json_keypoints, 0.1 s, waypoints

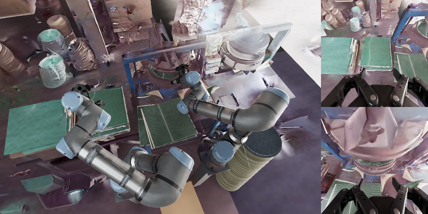R 578 -214 250, 63 2 -78, 7 -100 3, 88. L 375 373 425, 47 0 -88, 1 -100 1, 88. Camera -231 138 1261, 52 -13 -85, -26 -97 0
{"right": {"points": [503.1, -216.9, 343.0, 574.7, -160.7, 248.1, 582.1, -267.9, 251.2]}, "left": {"points": [318.9, 373.0, 530.9, 375.5, 319.1, 425.2, 374.1, 426.6, 424.3]}}

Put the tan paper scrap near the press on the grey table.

{"right": {"points": [517.0, -163.5, 248.6, 588.6, -107.3, 153.6, 596.2, -214.6, 156.8]}}
